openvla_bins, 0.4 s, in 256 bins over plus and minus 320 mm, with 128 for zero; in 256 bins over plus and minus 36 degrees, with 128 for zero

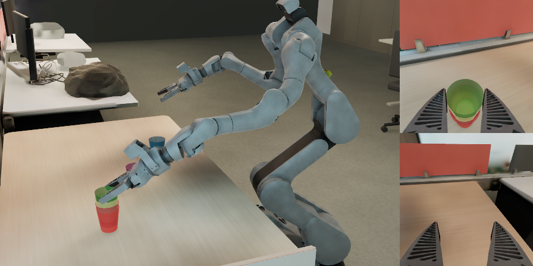R -205 -191 2487, -87 50 0, -19 -33 92, 119. L -310 200 1578, -82 53 23, 4 -35 94, 83. Base. Camera 865, 0 -94 -34

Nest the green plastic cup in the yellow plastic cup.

128 128 128 128 128 128 253 128 128 128 127 129 127 233 128 128 128
